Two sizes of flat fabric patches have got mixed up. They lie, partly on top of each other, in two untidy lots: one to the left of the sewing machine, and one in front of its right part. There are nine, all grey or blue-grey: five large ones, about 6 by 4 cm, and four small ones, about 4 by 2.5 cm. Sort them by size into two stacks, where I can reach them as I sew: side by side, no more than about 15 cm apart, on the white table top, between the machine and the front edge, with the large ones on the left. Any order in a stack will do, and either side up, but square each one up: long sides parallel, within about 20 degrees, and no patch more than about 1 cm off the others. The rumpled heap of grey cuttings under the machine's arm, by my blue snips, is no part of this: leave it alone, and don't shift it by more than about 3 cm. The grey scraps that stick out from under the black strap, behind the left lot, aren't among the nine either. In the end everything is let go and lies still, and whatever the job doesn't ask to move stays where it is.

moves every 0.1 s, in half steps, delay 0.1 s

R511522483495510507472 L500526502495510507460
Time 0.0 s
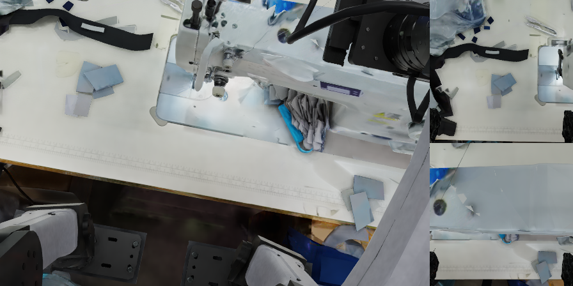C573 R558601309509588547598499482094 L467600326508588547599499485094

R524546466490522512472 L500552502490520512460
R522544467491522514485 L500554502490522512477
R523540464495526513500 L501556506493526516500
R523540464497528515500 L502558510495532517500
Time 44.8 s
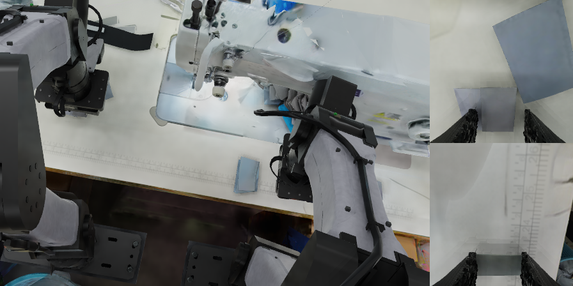C573 R555675284514599500484502401035 L463676314495600501599505491038

R496516482492504502500
R496516480492504502500
R496514482492504502500
R498508488
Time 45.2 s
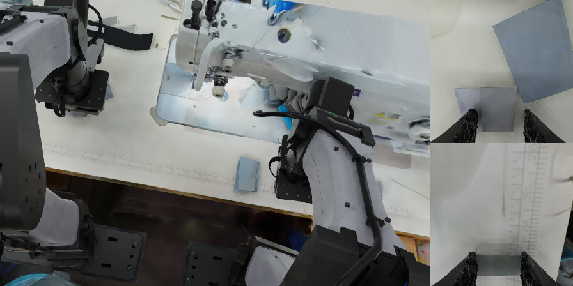C573 R555676283513599499484501401035 L463676314495600501599505491038

R501504494
hold
hold
hold
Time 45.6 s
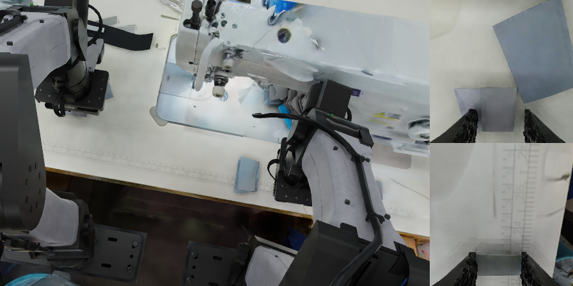C573 R554677282513599497483499401035 L463676314495600501599505491038

hold
R500498500500500500537 L500502500500500500495
R500498500500500500537 L500502500500500500495
R500482500500494500521 L500502500500500500495
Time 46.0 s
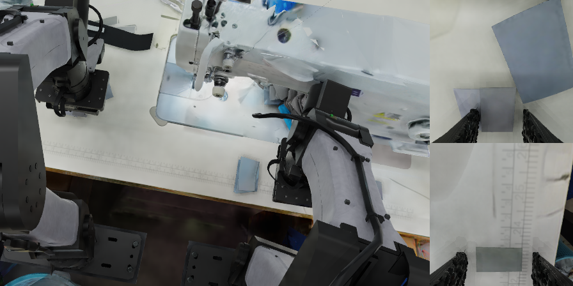C573 R554677282513599497483499401061 L463676314495600501599505491034

R502466500502490500500 L500502500498500500495
R508454500502474502500 L500502500498500500495
R517444503506458501500 L498502500498500500495
R529446500507446503500 L498502500500500500495
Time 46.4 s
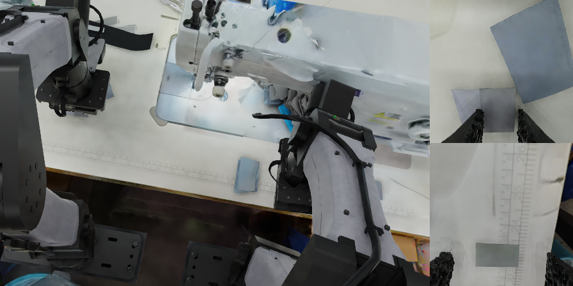C573 R555674282514599499487500401071 L463677314496600501599505491028

R530454498505438503500 L496502501500500500495
R531462500505432505500 L496502501500500500495
R530466506507428505500 L496502501498500500495
R533470509511426504500 L496502499498500500495
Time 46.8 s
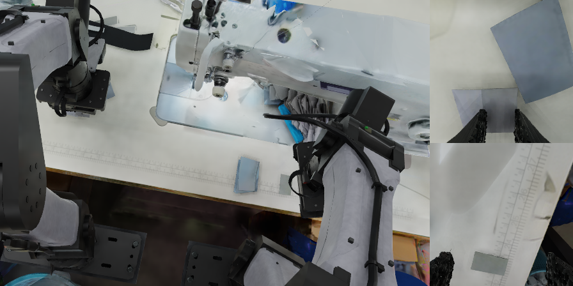C573 R562670279514599502509501400071 L464677314496600501599504491024

R535470513513426501500 L496502499498500500495
R538472516515424501500 L496502501500500500508
R541472522518424498500
R544474525520424496500
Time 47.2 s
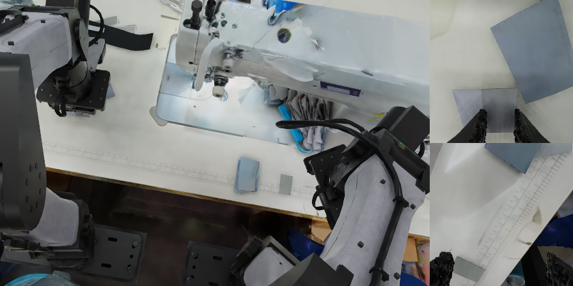C573 R568668277511599507536502407071 L464677314496600501599504491024

R545476527519424494500
R549476531521424492500 L498488498
R554474534524426489500 L498474498
R556474533526426486500 L498444502
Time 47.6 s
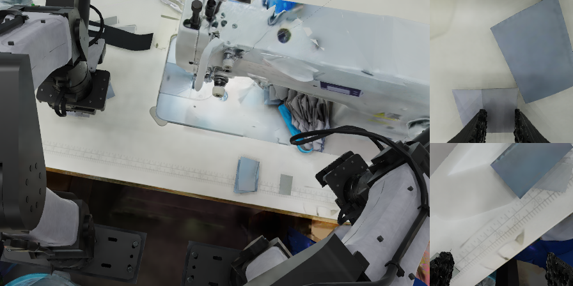C573 R574667275507599511561505421071 L464677314496600501599504491024

R554474534526430486500 L498422502
R544476536524442487500 L499420504
R546476535523442485500 L498436502
R550476532525440484500 L499458494
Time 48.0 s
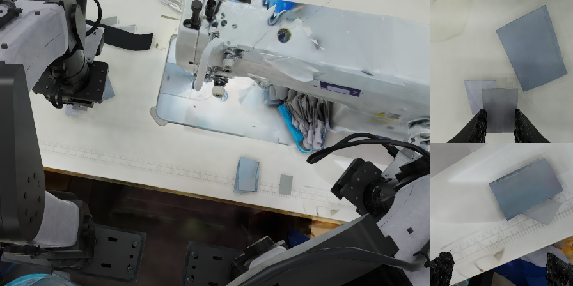C573 R580667275505598518579507439071 L463671315495600501599505491024

R543474532524452487500 L498470492
R543476532523452485500 L498470500
R540476533523454485500 L499470504
R541480530521456485500 L499472506
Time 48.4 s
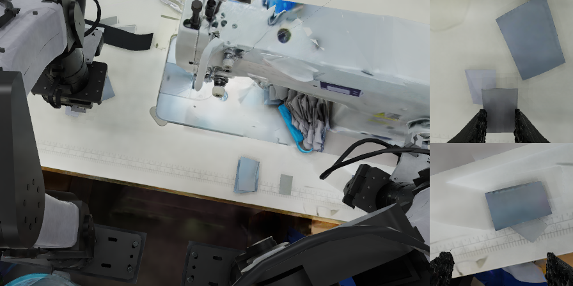C573 R585667275503597523590507456071 L463669314495600499599504491024

R537478529521464485500 L499482504
R529482531521466485500 L500492500
R525488530522468487500
R523494530522468487500
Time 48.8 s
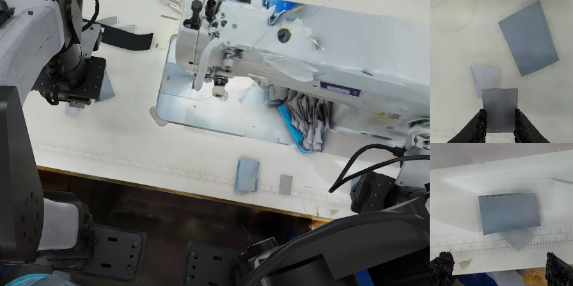C573 R588667275503596526595505469071 L463666314495600501599505491024

R520498528520468488500
R518496527520472488500
R512494526519478492500
R507494525517484494500
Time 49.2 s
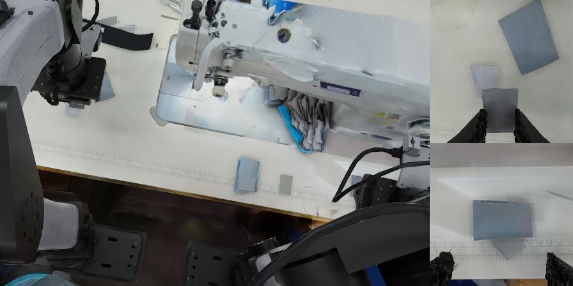C573 R590669276504596529598502480071 L463666314495600501599505491024

R503492524516488497500
R501492522514490499500
R500492520514492499500
R500492520514492499500
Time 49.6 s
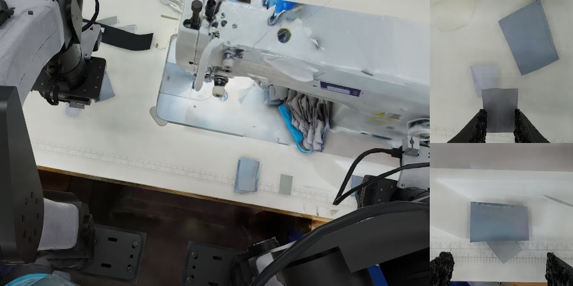C573 R591669276504595531599501483071 L463666314495600501599505491024

R502492518512494499500
R501494514510496500500
R500496508506498501500
R501498504
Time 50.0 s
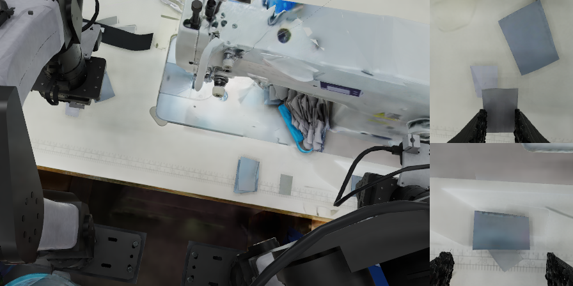C573 R591668279503593535599502486071 L463666314495600501599505491024

hold
hold
hold
hold
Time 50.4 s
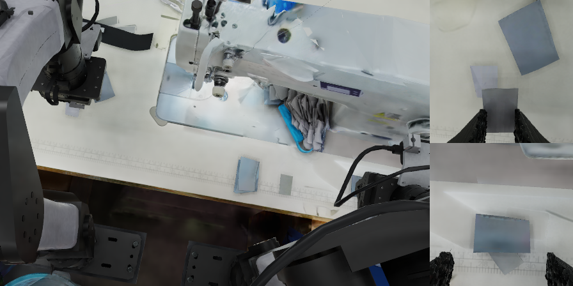C573 R591668279503593537599502486071 L463666314495600501599505491024

L521500481501500504500
L543500460504502507500
L542502456502502508500
L548508445504498507500
L549512443506494507500
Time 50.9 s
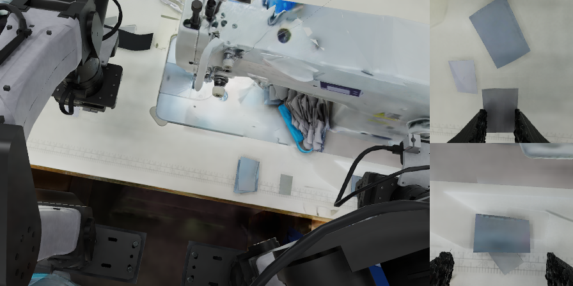C573 R591668279503593537599502486071 L470664312494600505599506486024

L536516447501494506500
L537512453509494504500
L537512453513492503500
L547516441517496503500
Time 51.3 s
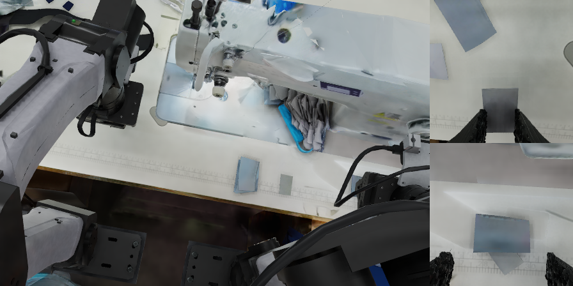C573 R591668279503593537599502486071 L478664305494599510599508485024

L545512443520494500500
L536514449522490499500
L533514454522490499500
L530516459520488498500
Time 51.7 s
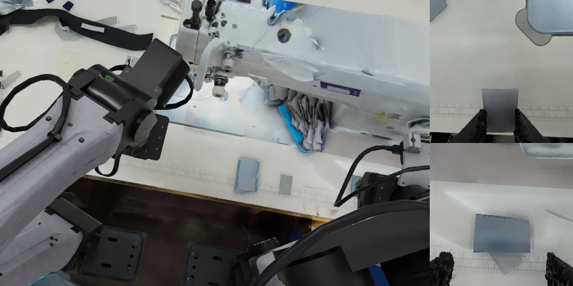C573 R591668279503593537599502486071 L488664296496598520598508480024

L529514463520488496500
L541512471517486494500
L556510476515488493500
L568508484511486496500
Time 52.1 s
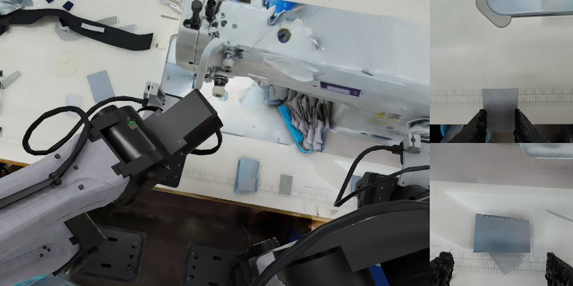C573 R591668279503593537599502486071 L496664289501596528597505478024

L574506493508484498500
L576496502509482496500
R504516499 L583492505509484494500
R504532499 L582494501505486497500
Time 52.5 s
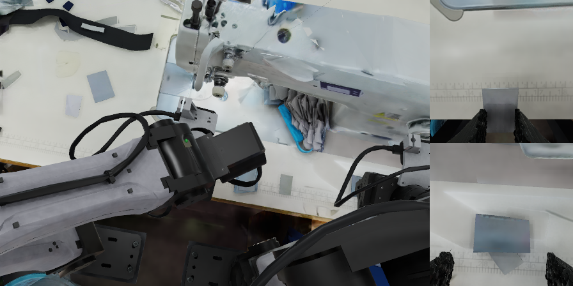C573 R591668279503593537599502486071 L508665285501596529598505480024

R506542499 L575500498504488499500
R502542498 L575506498498490498500
R500536498 L577512498491492498500
R500528500 L573514499487492499500
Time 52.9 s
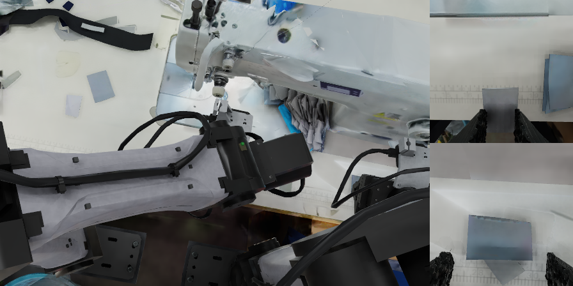C573 R591673279502593536599503486071 L522663285502596528598503483024

R500520500 L578520492477494497500
R498516498 L581524487469496498500
R496512499 L567526486469498498500
R493512497 L568528482470498502500
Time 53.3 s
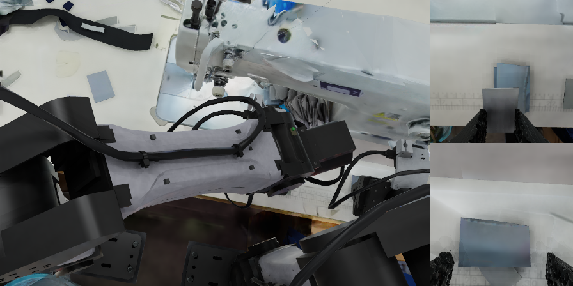C573 R592675279504593537599502486071 L536664285505598519599498484023

R493512497 L561528479471498506500
R491512498 L547526480475498509500
R491512496 L532532477478498513500
R491510496 L517536472481498516500
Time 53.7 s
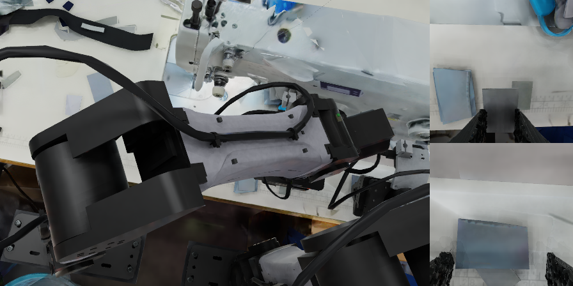C573 R592676279504593537599501486071 L549665285508599509598494484023

R493508497 L517538476485496517500
R496506499 L515536474487498517500
R498504498 L505532474489498517500
R498504500 L494534479491498516500
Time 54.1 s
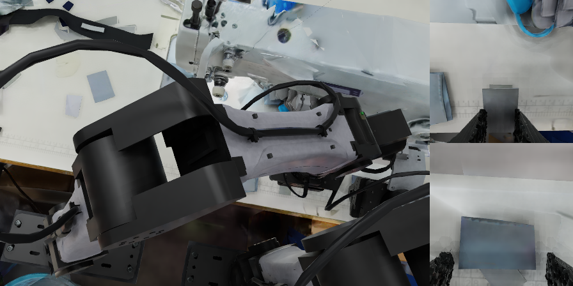C573 R591677279503593537599502486071 L555668284506600505599495484023

R500504500 L486538481491498516500
R500504500 L482542481491498516500
R500506500 L484544483493498514500
R500504500 L486542482493498514500
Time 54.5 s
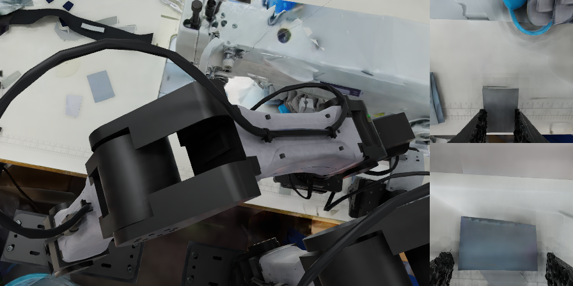C573 R591677279503593537599502486071 L556670284504600504599497485023

R500506500 L488544484494498511500
L488540484494500511500
L491534486496500509500
R498502498 L491530486496500509500
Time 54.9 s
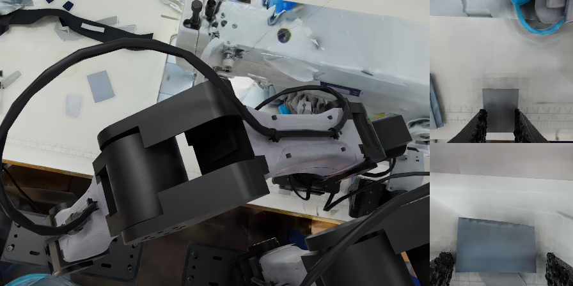C573 R592678279504593537599502486071 L555672283502600503599499485023

R496502499 L491530486495500507500
R496502499 L491530488495500507500
R496502499 L491530488495500507500
R496502499 L489526488496500509500
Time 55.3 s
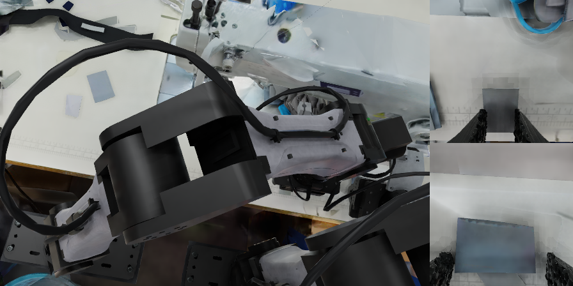C573 R592678279504593537599501486071 L556673283502600502599499485023

R496502499 L490518490497498507500
R496502499 L492510493
R496502499 L493504497
R496502499 L494504499
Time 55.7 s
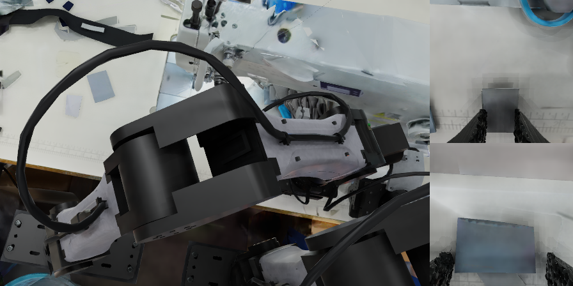C573 R592678279504593537599501486071 L555675282499600501599501485023

L494504499
L494502499
L496502499
hold
